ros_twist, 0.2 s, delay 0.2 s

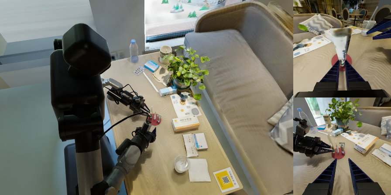R 309 -106 109, 64 65 -40, 71 -71 -2, 40. L 334 11 47, 67 -68 -30, -71 -71 1, 19. Camera 121 -600 1214, 16 53 -83, 96 -29 0

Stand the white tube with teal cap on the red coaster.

right_twist: {linear: {x: 0.000, y: 0.000, z: 0.000}, angular: {x: 0.00, y: 0.00, z: 0.00}}
right_gripper: {position: 0.040}
left_twist: {linear: {x: -0.002, y: 0.000, z: -0.021}, angular: {x: -0.06, y: 0.02, z: -0.01}}
left_gripper: {position: 0.015}
